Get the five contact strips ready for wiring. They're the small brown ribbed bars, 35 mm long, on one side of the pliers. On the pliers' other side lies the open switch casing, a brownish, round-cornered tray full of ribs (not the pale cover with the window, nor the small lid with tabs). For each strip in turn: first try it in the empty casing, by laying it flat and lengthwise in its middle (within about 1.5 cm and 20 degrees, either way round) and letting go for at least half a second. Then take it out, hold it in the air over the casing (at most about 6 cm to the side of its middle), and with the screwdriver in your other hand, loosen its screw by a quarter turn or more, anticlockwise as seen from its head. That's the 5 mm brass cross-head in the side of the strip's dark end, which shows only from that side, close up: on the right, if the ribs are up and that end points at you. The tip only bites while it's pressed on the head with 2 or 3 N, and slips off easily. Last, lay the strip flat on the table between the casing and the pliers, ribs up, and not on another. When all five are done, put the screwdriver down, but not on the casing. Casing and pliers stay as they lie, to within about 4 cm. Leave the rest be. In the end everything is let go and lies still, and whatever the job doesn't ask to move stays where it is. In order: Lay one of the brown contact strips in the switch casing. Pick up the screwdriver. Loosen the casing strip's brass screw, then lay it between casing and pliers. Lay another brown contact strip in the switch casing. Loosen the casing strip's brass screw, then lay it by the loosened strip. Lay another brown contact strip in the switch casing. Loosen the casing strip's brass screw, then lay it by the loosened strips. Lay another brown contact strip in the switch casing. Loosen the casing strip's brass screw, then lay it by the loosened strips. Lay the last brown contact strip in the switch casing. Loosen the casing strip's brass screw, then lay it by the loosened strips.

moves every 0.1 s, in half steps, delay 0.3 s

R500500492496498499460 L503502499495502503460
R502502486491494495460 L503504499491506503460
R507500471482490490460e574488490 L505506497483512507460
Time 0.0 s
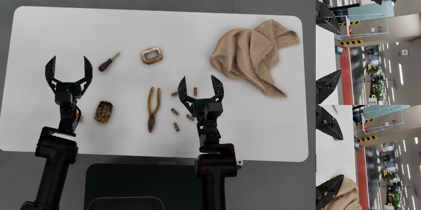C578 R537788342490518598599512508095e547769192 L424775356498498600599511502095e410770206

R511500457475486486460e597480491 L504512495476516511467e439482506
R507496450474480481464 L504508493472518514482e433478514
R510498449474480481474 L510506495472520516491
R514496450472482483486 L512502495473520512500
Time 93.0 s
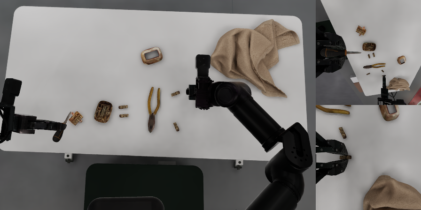C578 R539821330500596527600500499011e587729255 L423778289561579506579441480018e354699222

R480460496 L500500500503502509490
R459448496 L501500498504502508490
R435464492 L502498501503502505490
R425482491 L500500500501500504490
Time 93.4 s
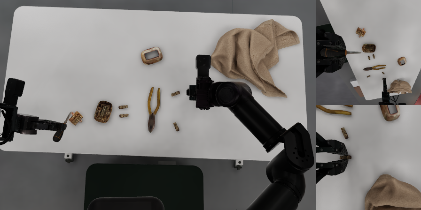C578 R539819328501597525600500498011e587728255 L423778289556582507581446478018e354699222

R419494483501500504490 L500500500502500507490
R447496488
R449498488
R440496490 L499500502501500504490
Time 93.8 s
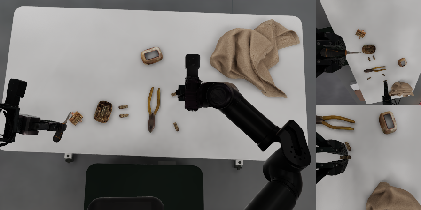C578 R527813326501596526600500497011e585729257 L423778289553585508583450477018e354699222

R418498481 L499500502503502505490
R443500486499498504490
R443498486 L502500501501500504490
R437496487 L500500500502500507490
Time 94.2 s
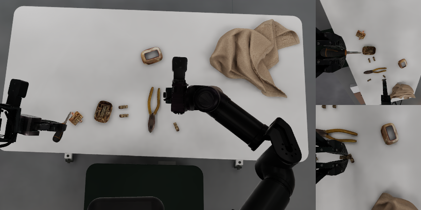C578 R516813324500596527600501497011e580732258 L423778289551586508585452476018e354699222

R420498481 L501500498503502505490
R444500484
R447498488501500504490 L497500501501500504490
R439498487 L496502501502500507490
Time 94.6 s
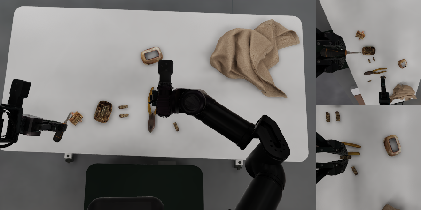C578 R504812321499597526600502497011e574735260 L423778289549587509585455475018e354699222

R420496481 L499500502502502507490
R443498486e469496518
R447498490e471492518 L500500500503502505490
R440496492 L496502499502500507490
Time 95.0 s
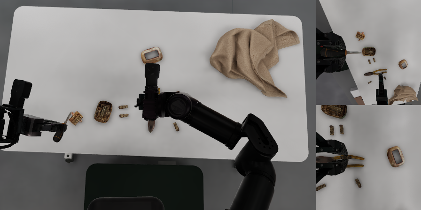C578 R493812318498596526600503496011e567738262 L423778289547588509586457474018e354699222

R421496484501498503490 L498500499502500507490
R447498490
R449498488 L500500500503502505490
R441498488499502502490e459488518 L497502501503502505490
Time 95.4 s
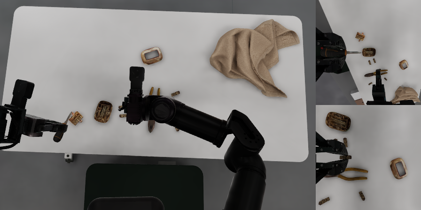C578 R480812316497596526600504497011e559738265 L423778289544589510587460473018e354699223

R422498480e448484519 L500500500503502505490
R452496493
R449498490 L502500501503500505490
R442500490501500503490 L499500502502500507490
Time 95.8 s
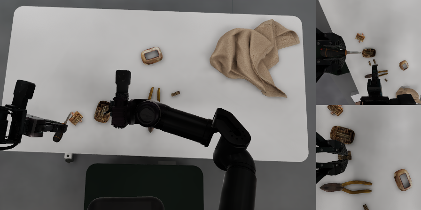C578 R469812312496597526600505496011e551739267 L423778289542590511588462472018e354699223

R435498486e453488510
R453500489e465482512 L501502498501502504490
R470508497 L498502499
R476516497
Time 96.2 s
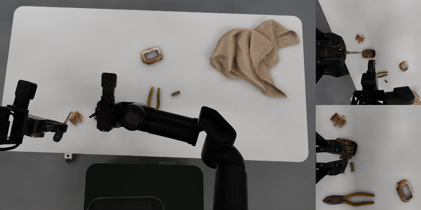C578 R458812310495596526600506496011e542738268 L423778289540591512589464472018e354699223

R480518496
R482514497 L500500500501500503490
R488510498e489486507
R494510500e495484509
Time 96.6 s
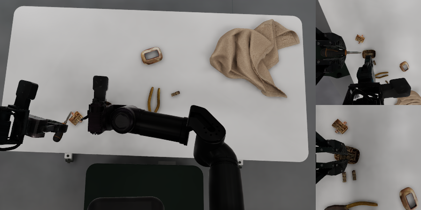C578 R452814309495596526600506496011e536736269 L423778289539591512589466471018e354699224

R501508504
R499512502
R497512501
R497510501
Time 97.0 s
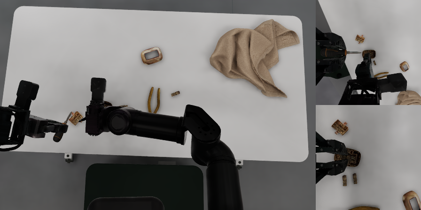C578 R450817308495596526600507496011e534735270 L423778289538592512590466471018e354699224

R497506501
R497502501499500502514
R498500499499500502509e501492504
R500500500500500500507e501492504
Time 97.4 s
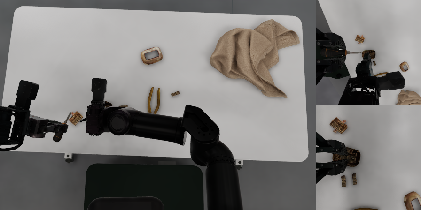C578 R450819308495596526600506496011e533735270 L423778289538592512590467471018e354699224

hold
hold
hold
hold
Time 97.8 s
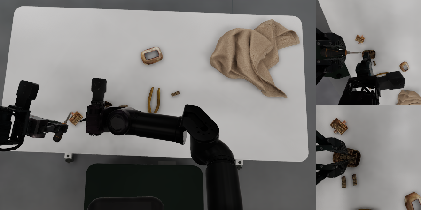C578 R449819308494596526600507496019e533735270 L423778289538592512590467471018e354699224

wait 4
R501502498
hold
hold
R499502497
R499502497500500500481
R499502497500500500481
R499502497499500502487
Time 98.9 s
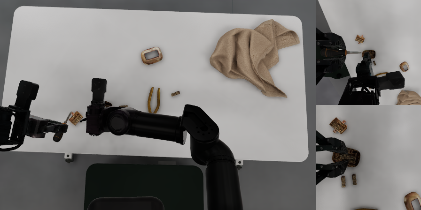C578 R450819308495596526600507496019e533734270 L423778289538592512590467471018e354699224

R499502497499500502490
R499502496500500500489
R501502496500500500490
hold
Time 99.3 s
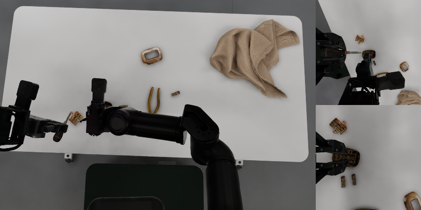C578 R450819309494596527600507496011e533734270 L423778289538592512590467471018e354699224

hold
R501490498
R501478498
R499464504507492504490
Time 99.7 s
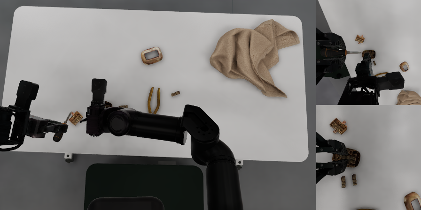C578 R449819308494596527600507496011e534735270 L423778289538592512590467471018e354699224

R496454511514486509490e537478516
R496458511521480513490e548478513
R496464511524474516490
R500470506524472516490
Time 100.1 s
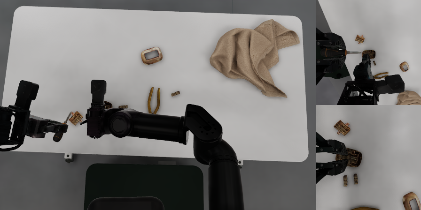C578 R449817307493596527600508499011e535734270 L423778289538592512590467471018e354699224

R501468511525474514490
R500468508525474514490 L500500500501500503490
R500466508525474514490 L502500501
R500468508525474514490 L508500502503502509490
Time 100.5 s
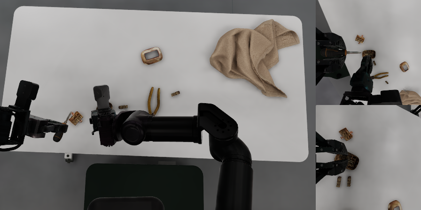C578 R448810308477589539597517518011e546731272 L423778289538592512590467471018e354699224

R497468510524472516490e550498488 L509502505505504516490
R499470510522474515490e548500486 L518500503507506517490
R501470511522476515490 L516502503507506517490
R496466511525474514490 L518502503507506519490
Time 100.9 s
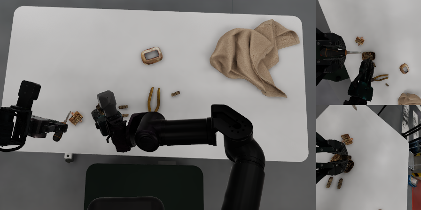C578 R447804309456577547587523543011e557729271 L423778289533593514591472470018e354699225

R498468512525474514490 L518502503509506519490
R496466513524474516490 L518500503509506519490
R498468512525474514490 L516500501507504519490
R498468514525476514490 L518500503507504519490
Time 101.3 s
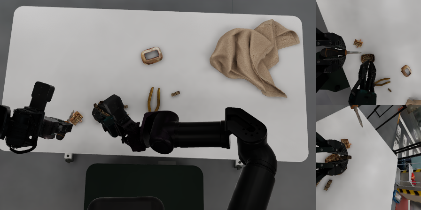C578 R446799310439563548574523563011e566728269 L425778291521596518593486466018e356699230

R497468516525476514490 L518502503509506519490
R497468516525476514490 L518502503509506519490
R497468518524476516490 L516502501507506519490
R497468518524476516490e507512490 L516502503505506516490
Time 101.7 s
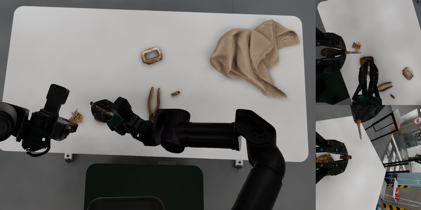C578 R444793310423547544557519580011e571727267 L428778292508597523593501464018e358699237

R498476514522478511490 L515504507505504512490
R498478514514486509490 L511504506501502509490
R498480514510492507490 L506504506
R495482509509494505490 L505502512
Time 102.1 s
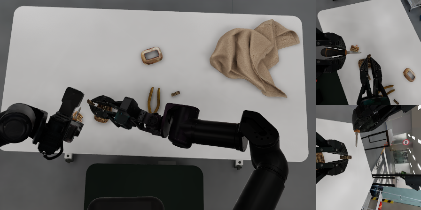C578 R442788311412533535540511591011e573728265 L430778293497596528591514462018e362699244

R494484506509494505490 L506502514
R494482506509492505490 L507502511
R496488507505496504490 L505502510e508484513
R496490507 L505504510e507482513
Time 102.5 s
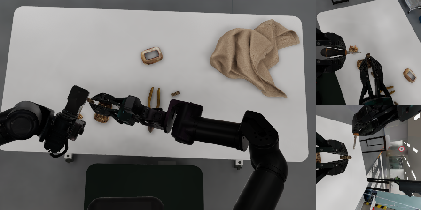C578 R442785313408526530532505595011e573729265 L432779295494596528591517461018e364698248

R494490505 L501500509
R496488505
R496488505
R497490503
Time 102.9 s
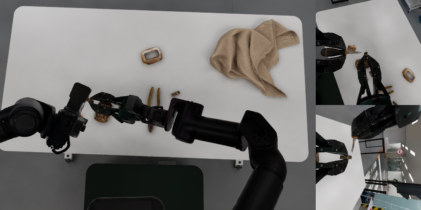C578 R442785313407524528530504595011e573730265 L433780297494596528590517461018e365697250

R497494501
R497496501
hold
hold
